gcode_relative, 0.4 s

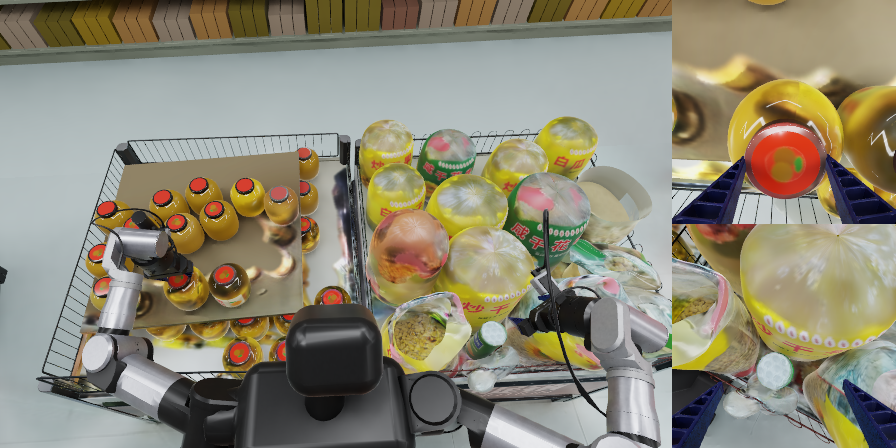R 234 -522 405, 48 25 -84, 48 -88 1, 103. L 431 447 296, 16 2 -99, 12 -99 0, 68. Camera -101 -34 1408, 53 -1 -85, -5 -100 -2

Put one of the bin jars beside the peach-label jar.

T2 G91 G1 X0.1 Y-0.5 Z-4.7 A0.0 B0.0 C0.0 S27.3
